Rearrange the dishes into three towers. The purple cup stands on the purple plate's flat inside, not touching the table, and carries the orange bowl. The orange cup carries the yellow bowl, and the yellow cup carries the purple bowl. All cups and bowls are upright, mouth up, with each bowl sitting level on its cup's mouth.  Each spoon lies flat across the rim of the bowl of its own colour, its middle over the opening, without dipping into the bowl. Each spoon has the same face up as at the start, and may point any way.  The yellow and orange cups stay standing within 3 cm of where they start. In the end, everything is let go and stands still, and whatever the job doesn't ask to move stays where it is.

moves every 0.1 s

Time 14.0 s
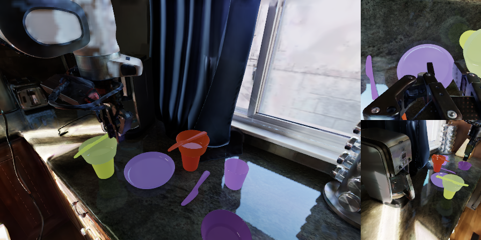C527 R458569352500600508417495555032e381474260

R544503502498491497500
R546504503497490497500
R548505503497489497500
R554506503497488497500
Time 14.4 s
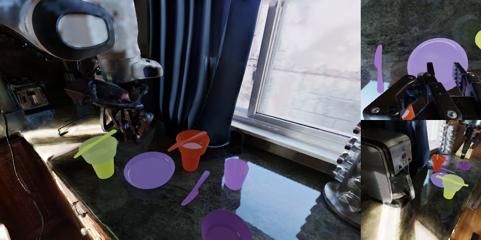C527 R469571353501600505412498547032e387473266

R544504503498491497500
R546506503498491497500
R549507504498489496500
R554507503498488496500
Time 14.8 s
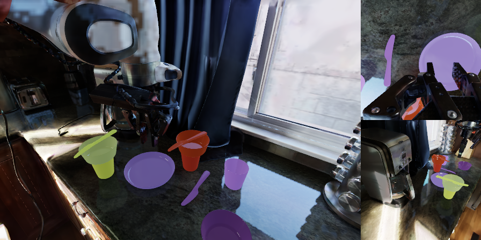C527 R480573353502600504408500539032e394472273

R544505502498490497500
R546506503498490497500
R549507505498489496500
R555508505498488495500
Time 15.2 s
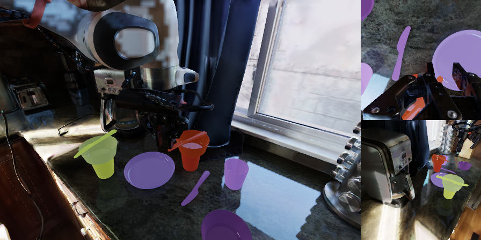C527 R491576354503600503405502530032e400473280

R544506503498491496500
R546508504498490496500
R548509505498489496500
R554510506498488495500
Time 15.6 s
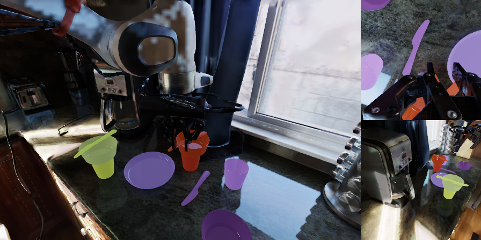C527 R502579355506600502403505522032e407474286

R544508505498491496500
R545509506498490496500
R547510508498489496500
R553512510499488496500
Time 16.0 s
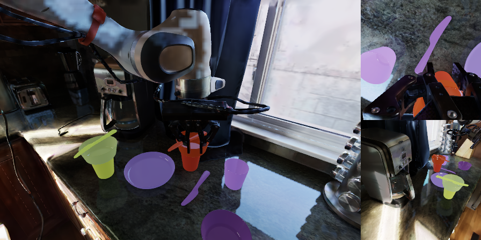C527 R512583356508600500401508512032e413477293

R543509508499491497500
R543511509500492497500
R541511511500492497500
R540510512501492498500
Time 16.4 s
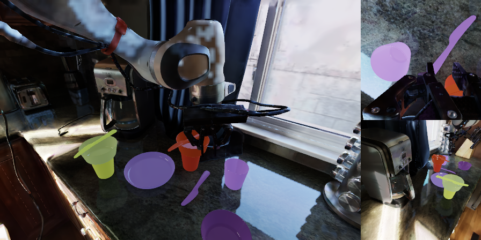C527 R523587358511599498401511504032e420481298

R537509511501493498500
R531507510501494498500
R527506510502495498500
R523504510502496499500
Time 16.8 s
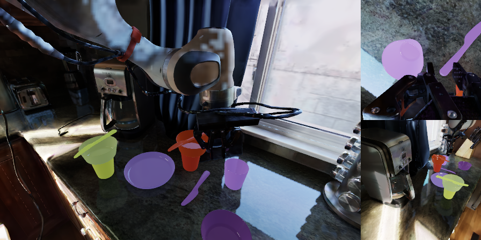C527 R529590359512599498401512500032e424484302

R521503509502497499500
R519502508502498499500
R517502508502498499500
R516502508502498499500
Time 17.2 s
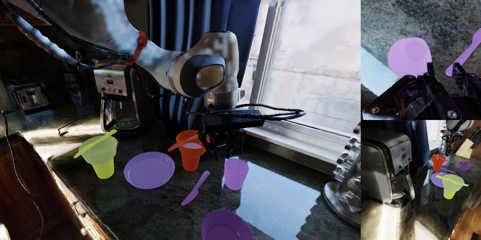C527 R533592360513599498401513498032e427486305

R516502508503498499500
R515501507503498500500
R512499506503498500500
R510498505
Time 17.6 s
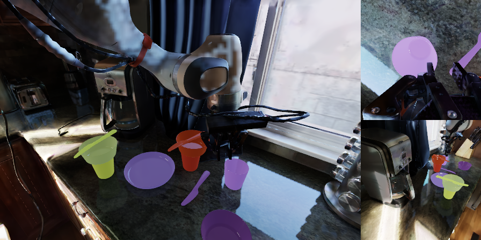C527 R535593361513599498401513498032e429488306

R508497505
R506497505
R506497505
R505498504
